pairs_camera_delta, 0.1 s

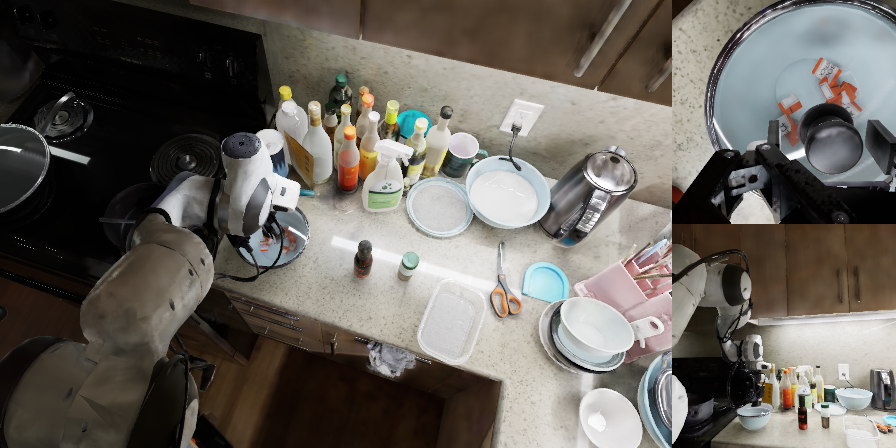R -163 14 1061, 1 45 89, -57 -73 38, 65. Camera 1011, 0 -45 -89

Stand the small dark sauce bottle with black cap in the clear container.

position x=-1 y=-4 z=-1 rotation rx=+0.1 ry=+0.0 rz=+0.1 grip=-1
